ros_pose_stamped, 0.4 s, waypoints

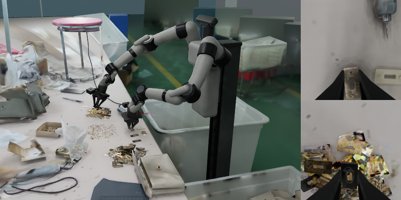R 548 -350 64, 37 3 -93, 47 -87 16, 22. L 415 -64 21, -1 -36 -93, -100 -5 3, 19. Camera 914 1637 828, -32 -88 -34, -94 34 0
right_pose: {position: {x: 0.5483, y: -0.3501, z: 0.0639}, orientation: {x: 0.949, y: 0.256, z: 0.184, w: 0.034}}
right_gripper: {position: 0.0217}
left_pose: {position: {x: 0.4145, y: -0.0645, z: 0.0211}, orientation: {x: 0.714, y: -0.675, z: 0.122, w: 0.138}}
left_gripper: {position: 0.0194}

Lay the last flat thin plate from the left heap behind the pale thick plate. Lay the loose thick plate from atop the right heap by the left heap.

right_pose: {position: {x: 0.5483, y: -0.3501, z: 0.0638}, orientation: {x: 0.949, y: 0.256, z: 0.184, w: 0.034}}
right_gripper: {position: 0.0172}
left_pose: {position: {x: 0.4143, y: -0.0670, z: 0.0210}, orientation: {x: 0.711, y: -0.678, z: 0.126, w: 0.136}}
left_gripper: {position: 0.0318}
